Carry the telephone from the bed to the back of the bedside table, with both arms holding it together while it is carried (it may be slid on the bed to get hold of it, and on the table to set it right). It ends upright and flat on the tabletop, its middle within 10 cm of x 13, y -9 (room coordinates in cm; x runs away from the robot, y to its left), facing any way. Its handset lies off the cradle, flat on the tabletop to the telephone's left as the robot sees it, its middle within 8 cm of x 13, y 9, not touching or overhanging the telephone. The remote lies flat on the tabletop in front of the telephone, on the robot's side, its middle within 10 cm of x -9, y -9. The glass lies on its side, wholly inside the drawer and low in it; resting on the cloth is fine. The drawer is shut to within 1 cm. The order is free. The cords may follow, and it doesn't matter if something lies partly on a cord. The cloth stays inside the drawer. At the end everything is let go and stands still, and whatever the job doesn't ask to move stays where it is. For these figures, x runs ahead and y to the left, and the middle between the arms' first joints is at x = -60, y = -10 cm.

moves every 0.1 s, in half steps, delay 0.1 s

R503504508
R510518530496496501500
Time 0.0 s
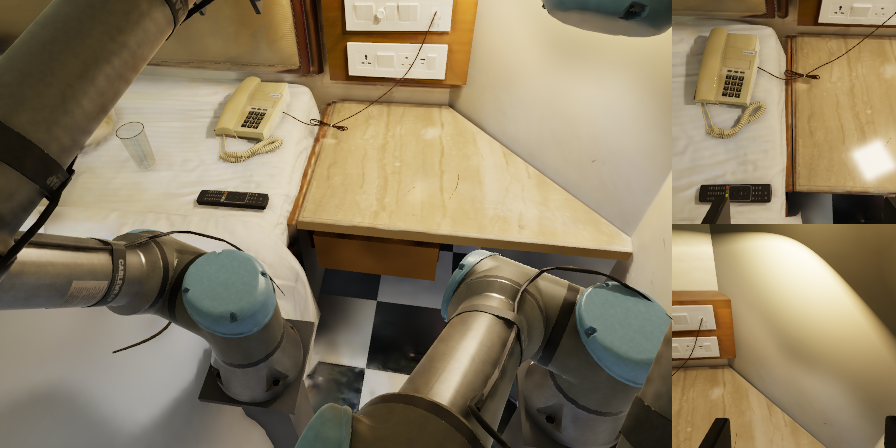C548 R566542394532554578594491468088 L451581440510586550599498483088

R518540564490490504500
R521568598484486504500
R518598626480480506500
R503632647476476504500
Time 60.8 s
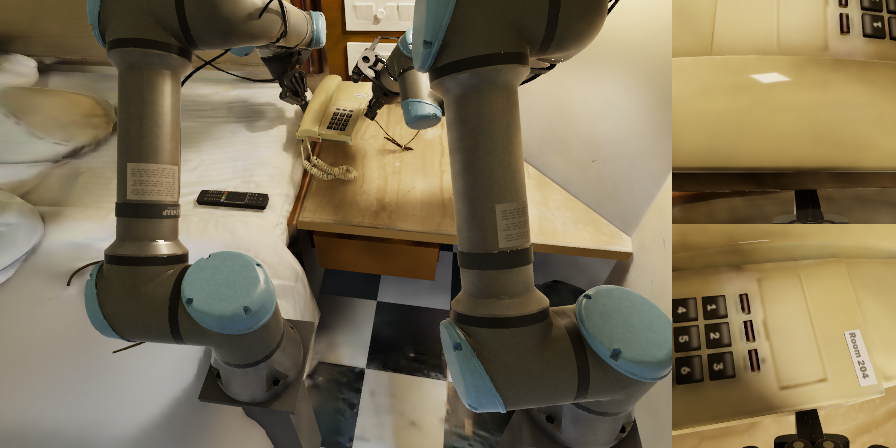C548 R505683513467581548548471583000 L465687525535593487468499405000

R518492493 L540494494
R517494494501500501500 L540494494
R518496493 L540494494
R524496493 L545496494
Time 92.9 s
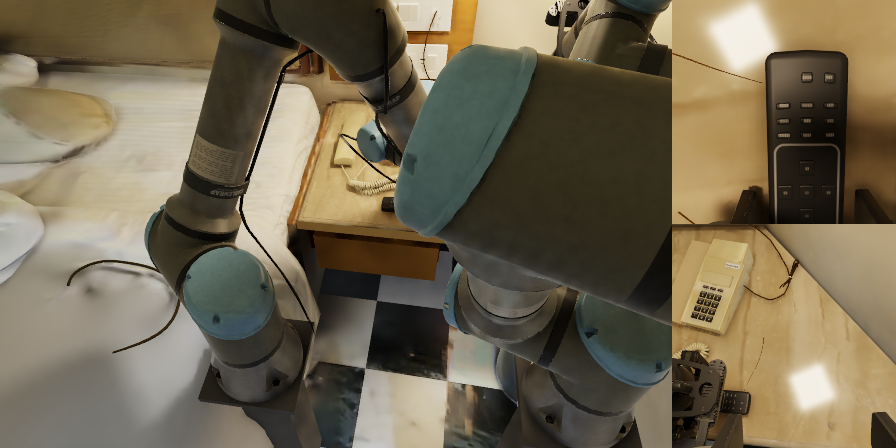C548 R579632435497587550599509490076 L530711451500600500480500402063

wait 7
L500488500
L500476500
L500466500
L501464501
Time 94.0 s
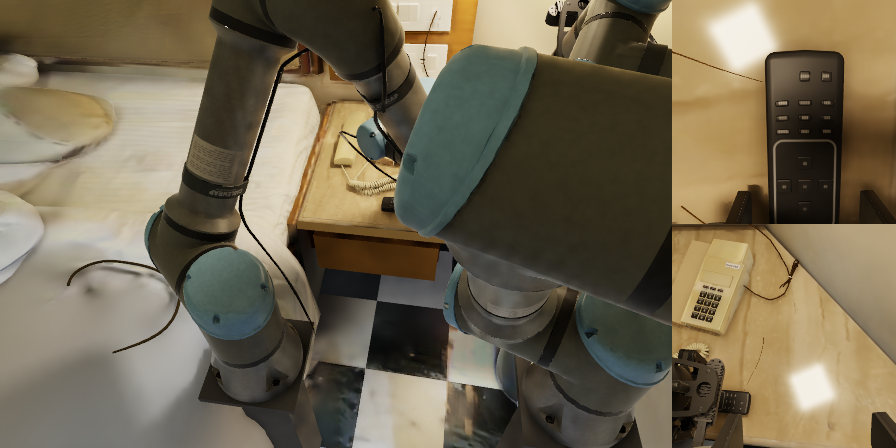C548 R579632435497587550599509490076 L530709451500600499480499402066

L501464501
L501472501
L500484500
L500494500
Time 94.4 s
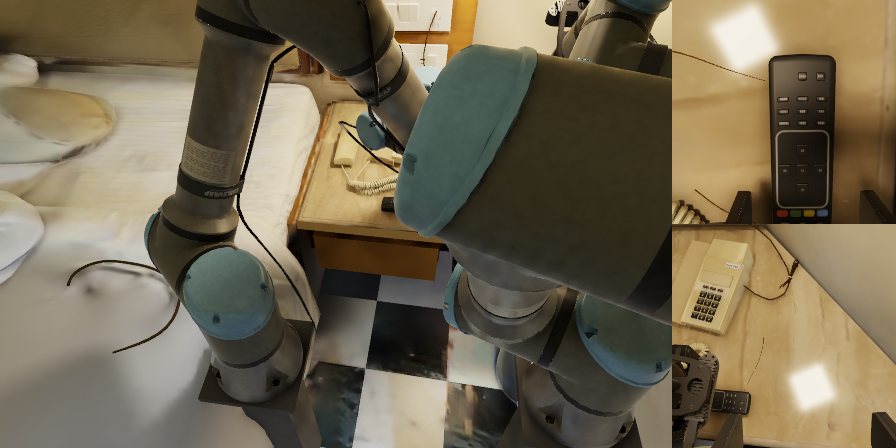C548 R579632435497587550599509490076 L530704451500600499480499402066

hold
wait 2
L497484503503500500500
L489442511507500499500
L475382520514500497500
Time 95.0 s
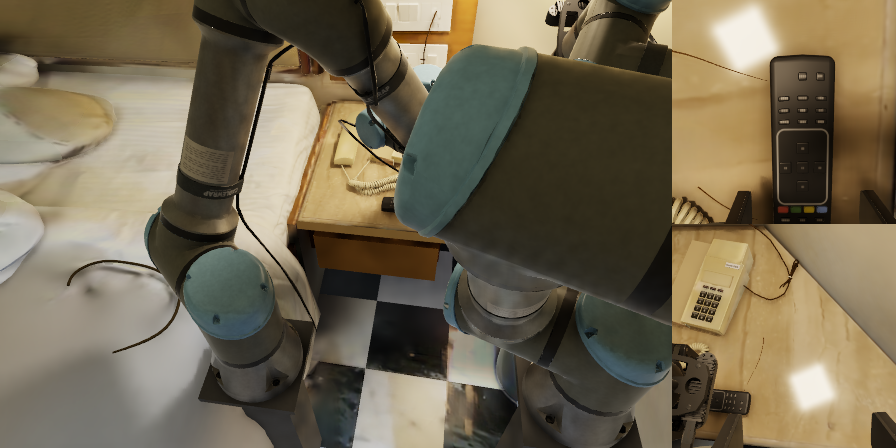C548 R579632435497587550599509490076 L530702452500600500480500402066

L455330523518502496500
L435302517524502496500
L418294509525500497500
L407304497527498496500
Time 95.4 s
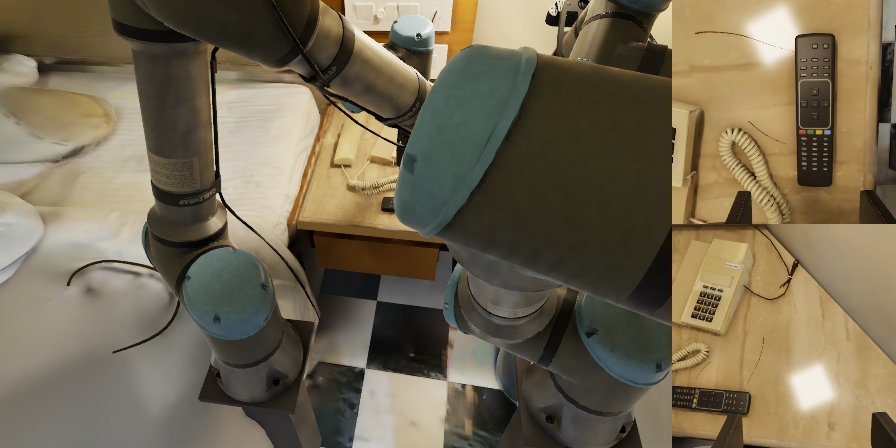C548 R579632435497587550599509490076 L521672455503599512479513403066

L407330489523498497500
L417370484518500496500
L443420489510500499500
L472466494
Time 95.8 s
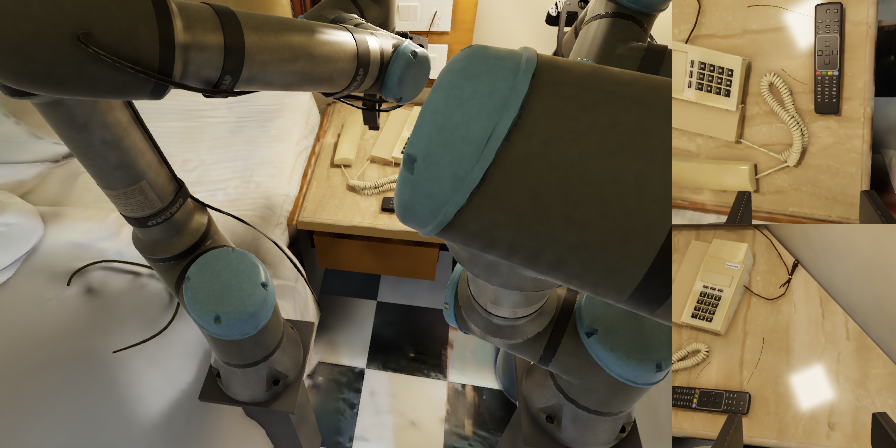C548 R579632435497587550599509490076 L506643453505597526480526406066

L493494499
hold
hold
hold
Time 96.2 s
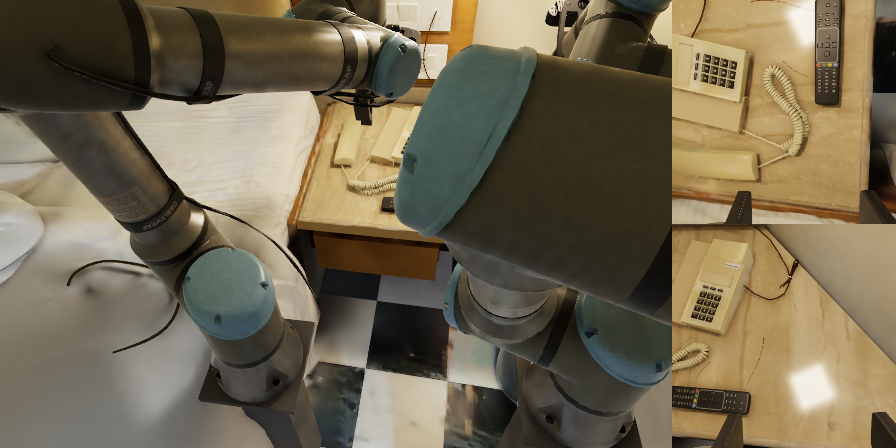C548 R579632435497587550599509490076 L503640453505596526480527406066

hold
hold
hold
hold
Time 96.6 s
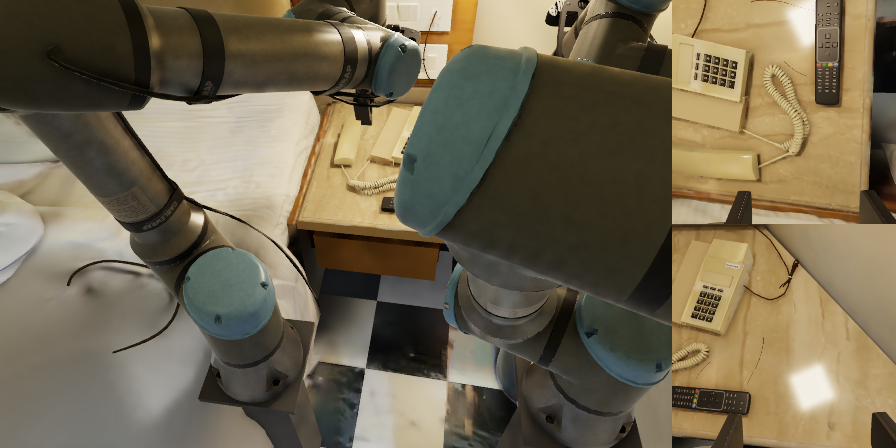C548 R579632435497587550599509490076 L503640453505596527480527406066

hold
hold
hold
hold
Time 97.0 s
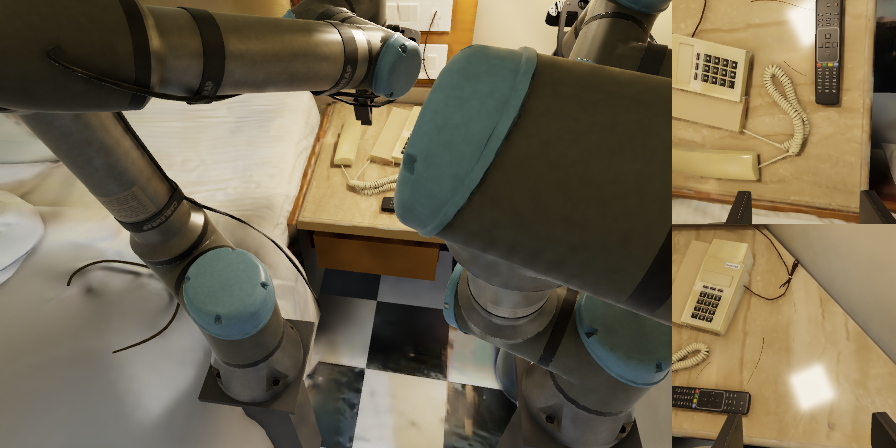C548 R579632435497587550599509490076 L503640453505596527480527406066

hold
hold
hold
hold
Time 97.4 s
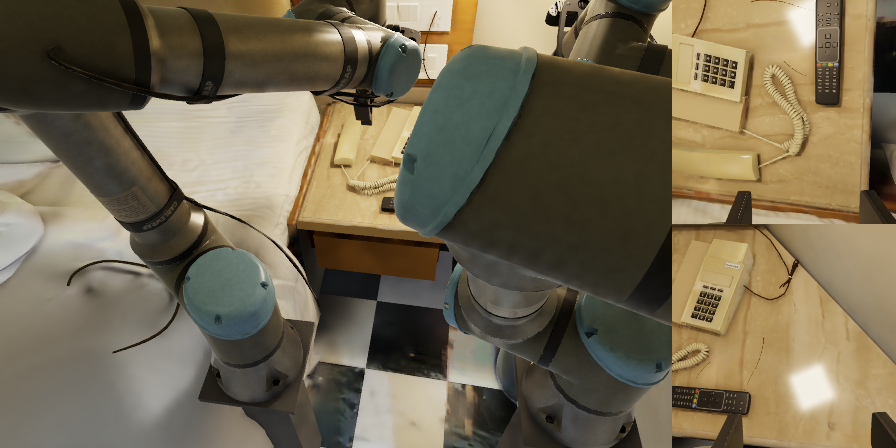C548 R579632435497587550599509490076 L503640453505596527480527406066

done
